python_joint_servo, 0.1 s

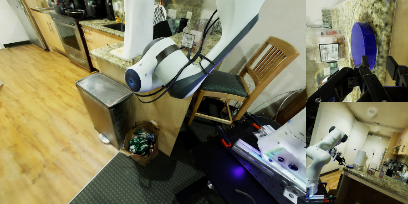R joints 22 33 36 -112 -72 76 59, 471 243 15, 48 -83 -29, -15 26 -96, 35. Camera 22 617 310, 65 -36 -67, -43 -90 7
arm.servo_j([0.386, 0.570, 0.626, -1.950, -1.257, 1.318, 1.024])
arm.gripper.move(0.035)

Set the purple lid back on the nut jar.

arm.servo_j([0.370, 0.557, 0.620, -1.970, -1.265, 1.341, 1.021])
arm.gripper.move(0.034)
